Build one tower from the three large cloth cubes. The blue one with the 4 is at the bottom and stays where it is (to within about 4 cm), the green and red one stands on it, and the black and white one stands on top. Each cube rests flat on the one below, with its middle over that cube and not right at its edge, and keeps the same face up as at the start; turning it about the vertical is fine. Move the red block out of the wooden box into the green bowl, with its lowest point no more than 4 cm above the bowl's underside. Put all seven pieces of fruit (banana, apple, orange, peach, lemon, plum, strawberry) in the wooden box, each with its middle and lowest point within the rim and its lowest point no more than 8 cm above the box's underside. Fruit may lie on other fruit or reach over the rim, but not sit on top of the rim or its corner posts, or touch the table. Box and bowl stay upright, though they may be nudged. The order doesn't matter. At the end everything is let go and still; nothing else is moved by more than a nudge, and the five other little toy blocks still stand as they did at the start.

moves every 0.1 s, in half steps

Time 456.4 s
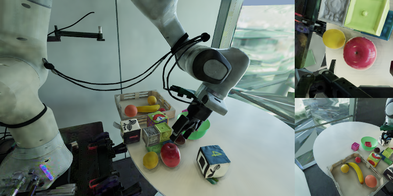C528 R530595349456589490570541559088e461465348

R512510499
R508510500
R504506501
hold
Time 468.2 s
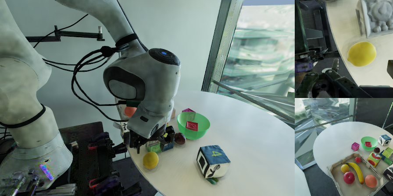C528 R504599340496599516598501519081e425450336

R513504495
R514504497
R510504498
R506504501
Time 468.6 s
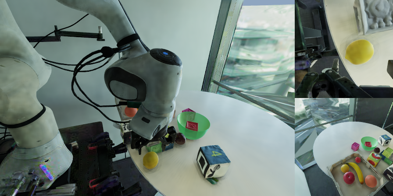C528 R505599339497599516598500520081e426450336

R503504503
R500502502
hold
hold
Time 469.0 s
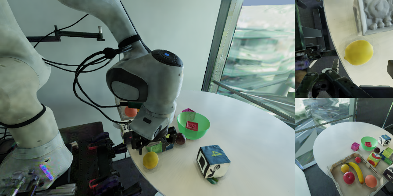C528 R506599340496599516598500521081e427450336

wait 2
R505520505510500500500
R513542511519500504500
R511562514517500504500
R509578512511498504500
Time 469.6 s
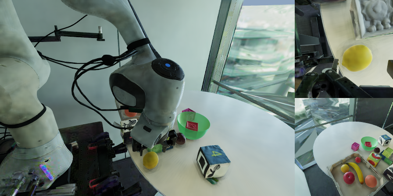C528 R506604342497597524598498519081e432452337

R505574513
R501566512
R503552512
R503542512
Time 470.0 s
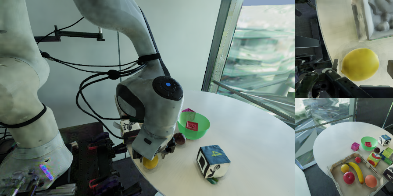C528 R506613343496597525598499520081e443455340

R497524507
R492512500
R491504498500500500460
R494498499500500500460
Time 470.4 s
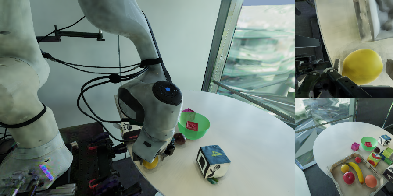C528 R506615343495597525598500520073e446456341

R494498501500500500460
R494498501500500500460
R494498501500500500460
R494500501500500500460
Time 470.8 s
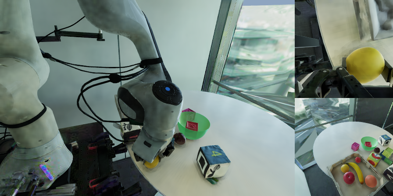C528 R506615343495597525598499520057e446456341

R494500501500500500460
R494500501500500500460
R494500501
R494500501
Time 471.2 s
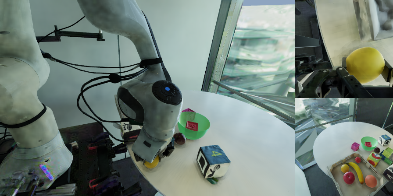C528 R506615343496597525598499520057e446456341

R494500501
R494500501
R490474494
R489448488
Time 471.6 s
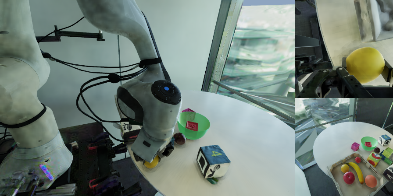C528 R505615342496597525598499521057e444455340

R491398481499498502490
R499352480
R503314495500498498490
R502296508497498497490
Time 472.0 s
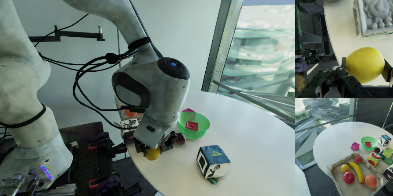C528 R506598341494597523597500524057e428451336

R495312547495496495490
R492336578491494496490
R489382618487492497490
R490420646484490500490
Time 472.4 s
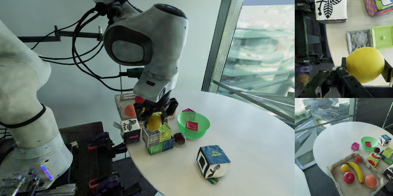C528 R506576354497598520596497528057e406450334

R489458669482488500490
R487482680482488500490
R491500679482488500490
R499510679483488498490
